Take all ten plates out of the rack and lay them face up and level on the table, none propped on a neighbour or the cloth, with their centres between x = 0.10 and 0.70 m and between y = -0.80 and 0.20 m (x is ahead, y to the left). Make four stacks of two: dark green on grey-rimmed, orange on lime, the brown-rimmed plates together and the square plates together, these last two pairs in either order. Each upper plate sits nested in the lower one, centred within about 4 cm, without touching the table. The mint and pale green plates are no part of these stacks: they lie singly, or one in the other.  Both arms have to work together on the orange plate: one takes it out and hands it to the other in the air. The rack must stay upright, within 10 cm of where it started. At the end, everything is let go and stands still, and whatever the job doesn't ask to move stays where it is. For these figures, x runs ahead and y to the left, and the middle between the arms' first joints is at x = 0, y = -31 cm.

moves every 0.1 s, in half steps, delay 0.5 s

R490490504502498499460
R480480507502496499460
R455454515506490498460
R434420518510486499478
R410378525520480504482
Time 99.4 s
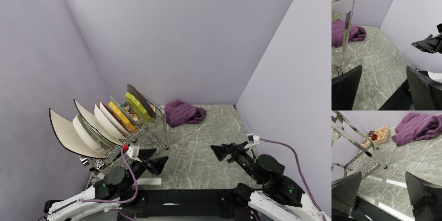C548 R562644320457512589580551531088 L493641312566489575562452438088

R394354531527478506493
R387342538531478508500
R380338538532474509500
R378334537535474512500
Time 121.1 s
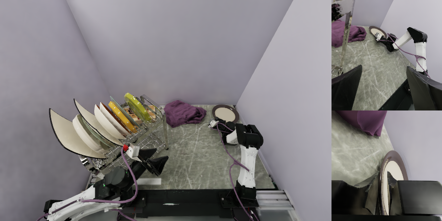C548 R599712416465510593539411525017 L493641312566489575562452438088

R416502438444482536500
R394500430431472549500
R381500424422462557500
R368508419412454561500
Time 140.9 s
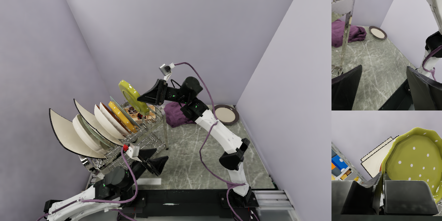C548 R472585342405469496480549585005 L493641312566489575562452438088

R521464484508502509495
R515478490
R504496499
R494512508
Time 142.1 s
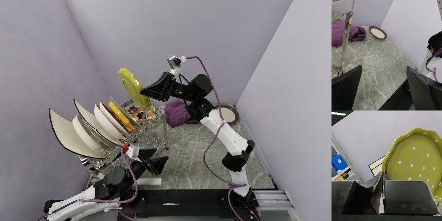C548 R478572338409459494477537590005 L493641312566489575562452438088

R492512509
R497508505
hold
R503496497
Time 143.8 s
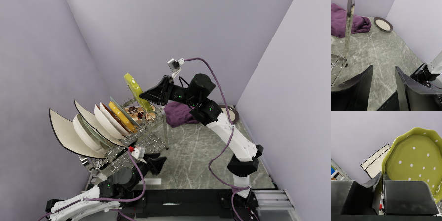C548 R481571330405472517503543590005 L494657313565503576569455443044

R560678508473558426496 L472584501489488520500
R562688510472554429496 L480550501492492512500
R565688507473552433496 L486530502495494507500
R566680503474548440496 L490516501498496504500
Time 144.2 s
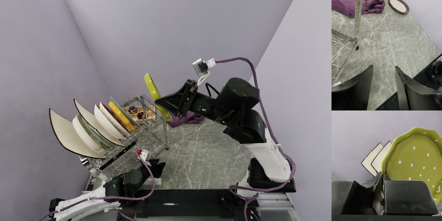C548 R496570318412487545537541583005 L491677313559521578579462451044

R568670502477546446496 L493514501
R569670501479546449496 L493514501
R572678501481546448496 L491514502
R577686500484546445496 L491512502
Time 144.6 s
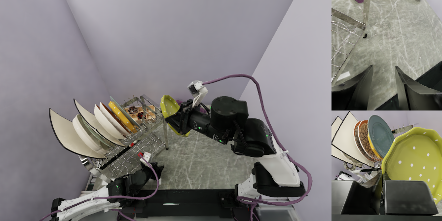C548 R502596319429524566570531564005 L489686313555529579583466455044

R582690500485546444496 L494506502
R589690499488544444496 L496504501
R597686498490542443496
R601684497493540443496
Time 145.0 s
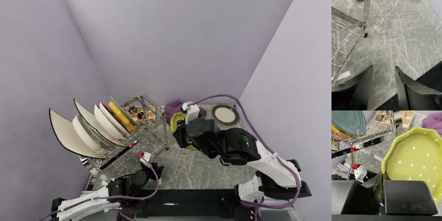C548 R509621319453547575587516546005 L488686313554529579583466455044

R604682497495538443496
R608682496497536442496
R609682498498534440496
R606668497500530445496
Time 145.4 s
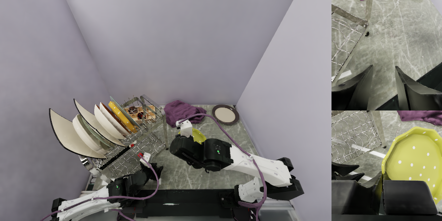C548 R516650319479562576596497528005 L488687313553530579584467456044

R609654498501526449496
R606628497503520455496
R606610497504514459496
R594582498505508464496
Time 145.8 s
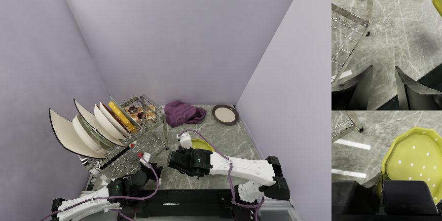C548 R526677318503568573597480515005 L488688313553530579584467456044

R587562499506506468496
R575536501506504468496
R569518501505502466496
R569508501505502464496
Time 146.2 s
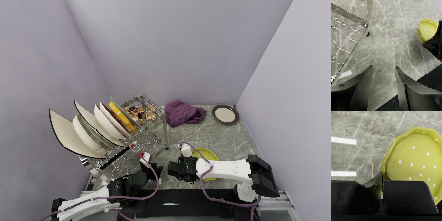C548 R533699317517569570595470506005 L488687313553530579584467456044

R574506499504502462496
R577506497503502460496
R580506497503500458496
R577504494501500459496
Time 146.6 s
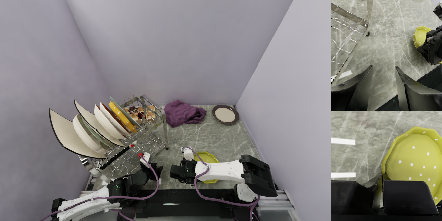C548 R535706317517569570596472504005 L488687313553530579584467456044

R568498493498500464496
R554492492498500470496
R543492492496500477496
R535494491497500481496
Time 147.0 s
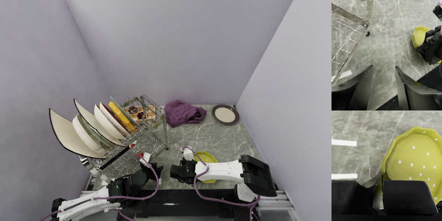C548 R536707317518568571596471503005 L488687313553530579584467456044

R527496492495500486496
R520496493495500488496
R513498494496500493496
R507500496
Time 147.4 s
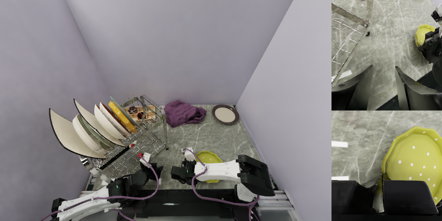C548 R541707317524564573593463502005 L488687313553530579584467456044

hold
hold
hold
R494510500500500506496
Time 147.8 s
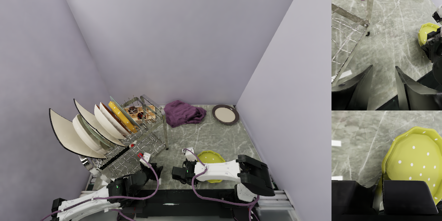C548 R544707317528564572590457503005 L488687313553530579584467456044

R489520499502502509496
R483536502503502513496
R474548504504504520496
R474550507504504520496
R473548505506504519496
R474540504504502517496
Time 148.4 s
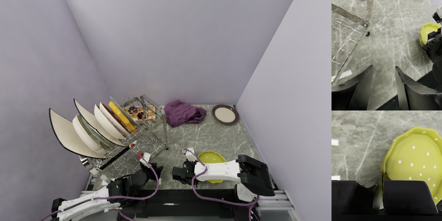C548 R545707316529564572590456503005 L488687313553530579584467456044

R477538504503502513496
R480526504502502511496
R480518504502502511496
R480512501501502513496
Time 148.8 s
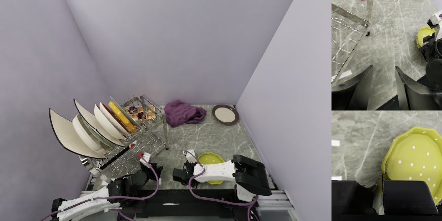C548 R545714317528564572591459501005 L488687313553530579584467456044

R479514500499502514496
R477514498499502514514
R477516498498502515512
R477514498499502514511
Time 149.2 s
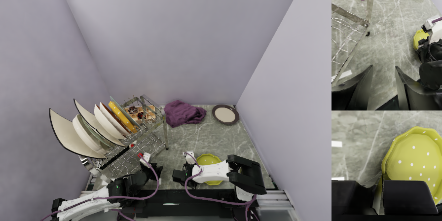C548 R544718317528564572592460500005 L488687313553530579584467456044

R479512497498502515500
R473498497498502515500
R469486498496502514500
R463464497498502513500
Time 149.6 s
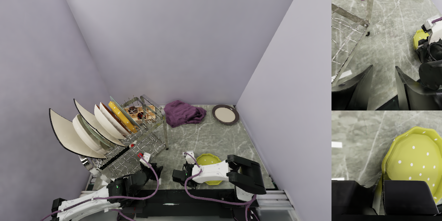C548 R544717317528563573592460500016 L488687313553530579584467456044

R455442500498502515500
R449424502500500518500
R451414498500498521500
R441394499501490526506
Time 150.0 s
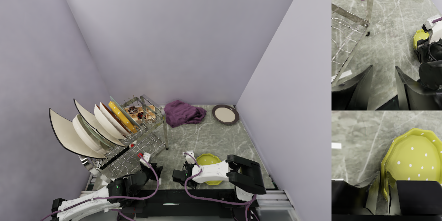C548 R545717317529562573591458500016 L488687313553530579584467456044

R428376499502482530506
R408356501505472536500
R395340501509464540500
R388334502511458543500
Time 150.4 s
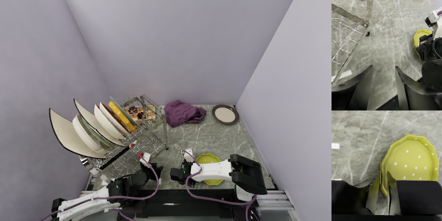C548 R541708319529561574591458500016 L488687313553530579584467456044

R385330502514454543500
R379328502517452547500
R371322501519450550500
R364316499520448554500
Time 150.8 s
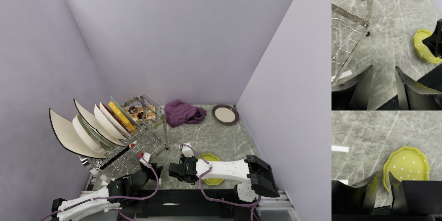C548 R533688320515560578594467508022 L488687313553530579584467456044

R361308499523446557500
R359300496524442561500
R355294489527438564500
R352286483529434567500
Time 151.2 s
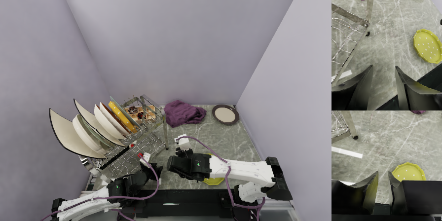C548 R522665322492554584594475525022 L488687313553530579584467456044

R351276481532432570500
R350270480539430572500
R347268480543428574500
R344280482550428573500
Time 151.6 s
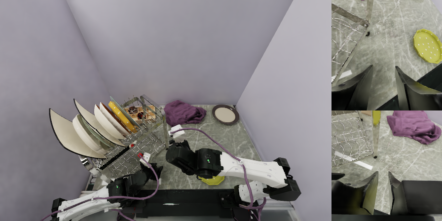C548 R508643324469541586590483540022 L488687313553530579584467456044

R344282485556428573500
R353314487553434570500
R366338487549440566500
R398376483539450557500
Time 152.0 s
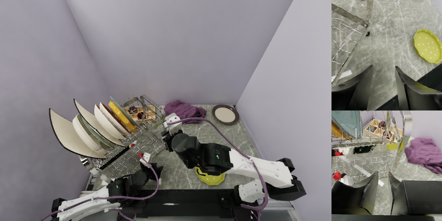C548 R493618324443520580580493559022 L488687313553530579584467456044

R422400480531458547500
R454404471524466543500
R474400467519470540500
R478410466516472537500
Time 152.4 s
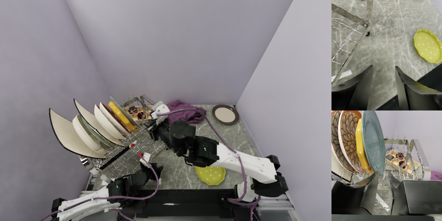C548 R474604329427495568568495573022 L488687313553530579584467456044

R482416468515474532500
R482418468515476532500
R484420466515476532500
R487422469513478531500
